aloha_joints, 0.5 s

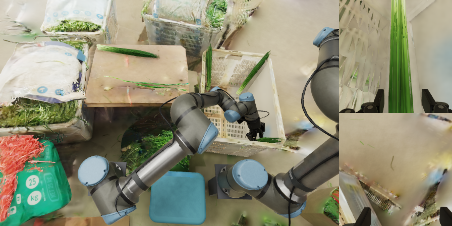R joints -123 -116 -78 -60 90 1, 547 -817 223, 24 -17 -95, -57 -82 0, 87. L joints -141 -163 -52 -56 45 -90, 260 -542 -127, -54 -43 -72, 63 -78 0, 52. Camera -131 26 956, 46 -1 -89, 2 -100 2
[-2.469, -2.839, -0.913, -0.971, 0.782, -1.575, 0.60, -2.142, -2.023, -1.362, -1.051, 1.577, 0.025, 1.00]

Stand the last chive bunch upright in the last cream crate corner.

[-2.354, -2.576, -1.166, -1.023, 0.890, -1.509, 0.62, -2.142, -2.023, -1.362, -1.051, 1.577, 0.025, 1.00]
